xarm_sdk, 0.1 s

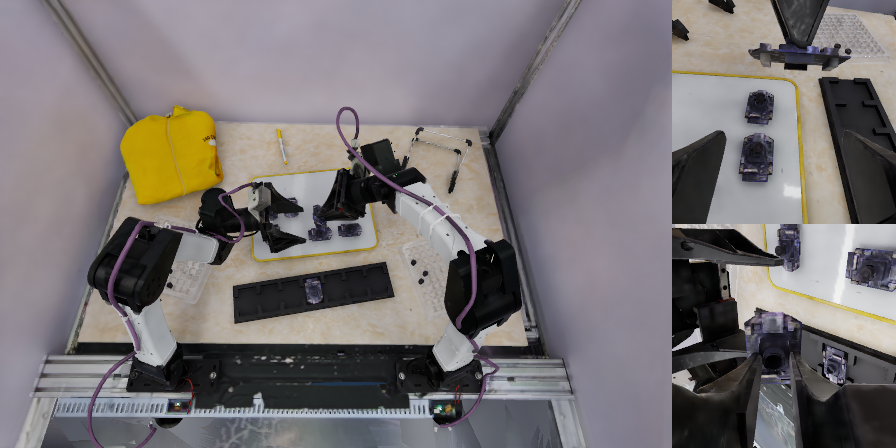R 342 -38 175, 22 71 -67, 4 -69 -72, 22. L 337 27 130, 12 -99 -1, -99 -12 10, 87. Camera -82 -48 931, 46 -2 -89, 0 -100 2
right.set_servo_cartesian([341.7, -37.9, 175.3, -132.9, -10.8, -7.7])
right.set_gripper_position(211)
left.set_servo_cartesian([337.0, 27.0, 130.3, 94.6, -84.0, 2.2])
left.set_gripper_position(842)

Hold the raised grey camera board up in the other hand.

right.set_servo_cartesian([343.7, -37.0, 178.2, -131.7, -11.3, -7.4])
right.set_gripper_position(0)
left.set_servo_cartesian([334.8, 24.9, 161.8, 7.7, -85.7, 88.4])
left.set_gripper_position(850)
